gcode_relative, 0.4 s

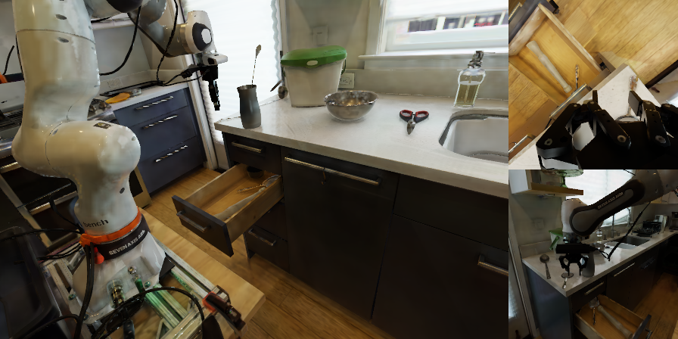R 584 280 82, 1 0 -100, 69 72 0, 52. Camera -89 -562 369, 61 61 -50, 65 -75 -13

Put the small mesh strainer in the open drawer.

G91 G1 X34.7 Y0.5 Z-6.9 A0.0 B0.0 C0.0 S51.5
